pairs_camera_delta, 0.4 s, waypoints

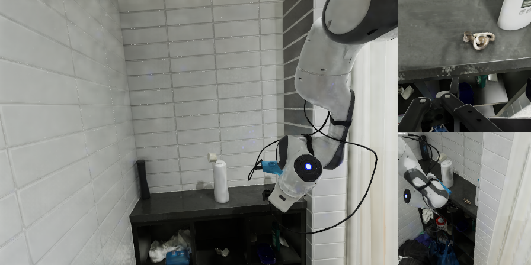R 324 272 783, 12 53 84, 99 -6 -11, 78. Camera 738, -7 -99 -13

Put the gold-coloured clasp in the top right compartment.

position x=+1 y=-5 z=+54 rotation rx=-3.4 ry=-0.6 rz=-0.1 grip=-1
